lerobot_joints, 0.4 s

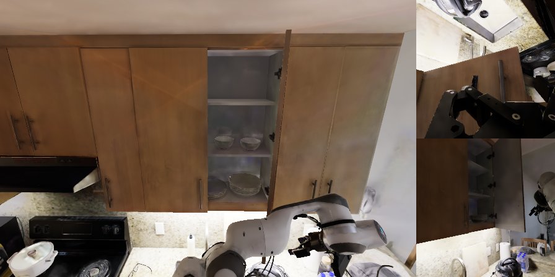R joints -34 36 -53 -65 67 59 -119, 416 -461 716, 44 58 -69, -78 62 1, 89. Camera -336 -213 1407, 95 16 -28, 17 -99 0
{"j1.pos": -33.6, "j2.pos": 35.7, "j3.pos": -53.1, "j4.pos": -65.1, "j5.pos": 67.1, "j6.pos": 59.3, "j7.pos": -118.6, "grip.pos": 100}

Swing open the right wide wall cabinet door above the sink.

{"j1.pos": -34.3, "j2.pos": 35.9, "j3.pos": -52.7, "j4.pos": -62.5, "j5.pos": 67.6, "j6.pos": 56.6, "j7.pos": -119.3, "grip.pos": 100}
